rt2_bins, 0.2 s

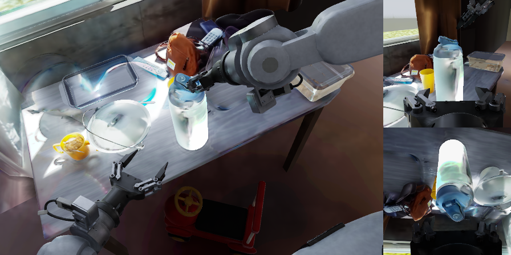R 549 -28 336, 68 14 -72, -20 98 1, 70. L 462 157 230, 59 -76 -27, -79 -61 0, 89. Camera 95 171 857, 53 -19 -83, -44 -89 -8

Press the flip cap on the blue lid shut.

0 114 113 128 128 128 127 32 128 128 128 128 128 128 0
